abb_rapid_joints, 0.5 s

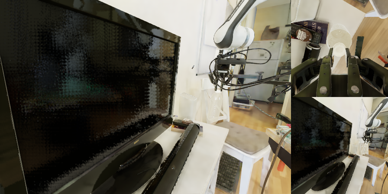R joints -27 11 -30 -132 8 144 25, 287 -449 281, 1 -2 -100, -100 -5 -1, 25. Camera 520 456 434, 21 -95 -25, -97 -22 2
MoveAbsJ [-27.3,10.8,-29.8,-132.1,8.2,144.0,25.0], vmax, fine, tool0;
g_MoveTo 25.3;

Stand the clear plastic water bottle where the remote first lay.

MoveAbsJ [-35.8,25.2,-22.8,-121.2,16.3,144.7,1.9], vmax, fine, tool0;
g_MoveTo 0.4;
